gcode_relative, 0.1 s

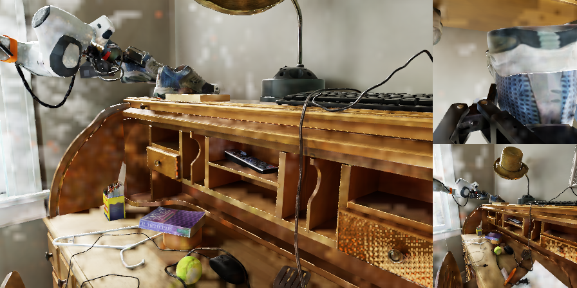R 925 231 535, 95 9 -30, -10 99 -3, 71. Camera 236 -655 453, 78 59 -18, 61 -80 1

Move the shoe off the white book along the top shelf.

G91 G1 X1.6 Y-1.2 Z-10.6 A0.0 B0.0 C0.0 S32.0
